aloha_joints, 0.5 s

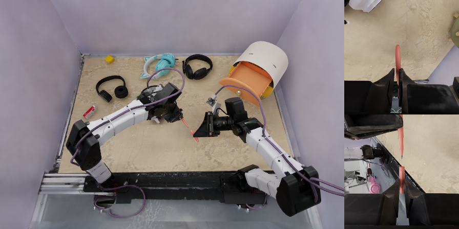R joints 21 62 40 -25 -47 27, 180 -91 159, 16 84 -51, 30 -54 -79, 9. L joints -48 95 80 -44 -6 -80, 265 -20 158, 40 -32 -86, 45 -75 49, 9. Camera -150 6 984, 46 1 -89, 0 -100 -1
[-0.838, 1.655, 1.392, -0.763, -0.097, -1.403, 0.10, 0.359, 1.085, 0.690, -0.442, -0.824, 0.471, 0.10]

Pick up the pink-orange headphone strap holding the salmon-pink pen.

[-0.841, 1.675, 1.424, -0.784, -0.073, -1.386, 0.00, 0.359, 1.085, 0.695, -0.442, -0.824, 0.471, 0.00]
